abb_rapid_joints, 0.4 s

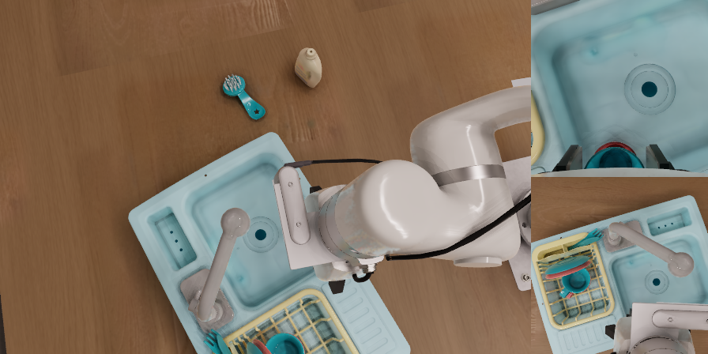R joints -1 -8 -1 37 0 35 -4, 426 -17 149, 17 0 -99, 2 -100 0, 41. Camera 504 35 832, -4 -23 -97, -99 17 0
MoveAbsJ [-1.4,-7.5,-1.1,37.0,0.4,35.2,-4.0], vmax, fine, tool0;
g_MoveTo 40.9;

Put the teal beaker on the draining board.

MoveAbsJ [-1.2,-10.8,-0.7,38.6,0.2,39.7,-3.1], vmax, fine, tool0;
g_MoveTo 0.0;
